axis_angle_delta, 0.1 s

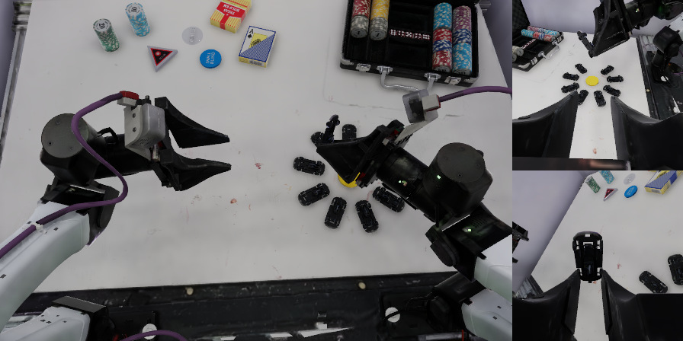R 258 -111 191, 75 66 -11, 46 -63 -62, 28. L 239 65 235, 8 -100 5, -100 -7 2, 39. Camera -24 28 803, 37 -2 -93, -7 -100 0

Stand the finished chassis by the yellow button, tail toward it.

right position: 0.6 -5.2 -6.6; rotation: -0.02 0.76 -0.65 32.6; gripper: 0.0
left position: 0.1 0.3 0.1; rotation: 0.59 -0.45 -0.67 0.5; gripper: 3.8
